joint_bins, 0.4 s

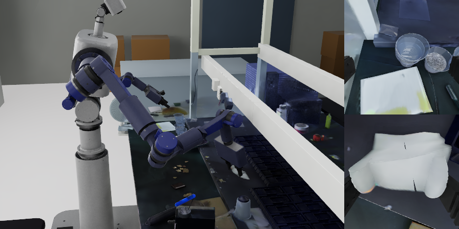R joints -39 52 50 -90 50 83 7, 581 -343 77, 29 13 -95, 41 -91 -1, 60. L joints 95 88 -75 -129 14 61 -15, 378 424 131, 78 -1 -62, 0 -100 2, 82. Camera 122 -1766 869, 12 93 -34, 99 -13 0

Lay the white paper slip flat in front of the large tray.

122 128 127 129 125 122 128 152 128 128 128 128 128 128 128 252
